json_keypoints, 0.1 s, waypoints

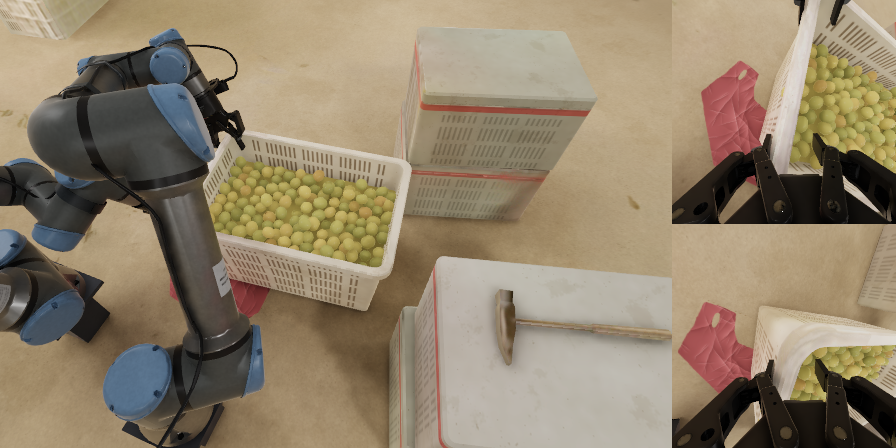R 554 109 273, -2 -47 -88, 52 -76 39, 56. L 340 36 284, 49 -10 -87, 52 -76 39, 56. Camera 42 -585 1073, 48 32 -82, 56 -83 0
{"right": {"points": [555.9, 165.2, 379.1, 534.3, 137.5, 258.2, 573.8, 80.0, 288.2]}, "left": {"points": [280.7, 48.1, 387.4, 359.5, 7.1, 298.3, 319.7, 64.9, 269.0]}}

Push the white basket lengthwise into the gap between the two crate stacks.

{"right": {"points": [557.7, 167.6, 383.9, 536.9, 139.8, 262.9, 576.2, 81.9, 293.5]}, "left": {"points": [281.0, 46.9, 388.0, 360.5, 5.3, 299.6, 320.9, 63.2, 269.7]}}
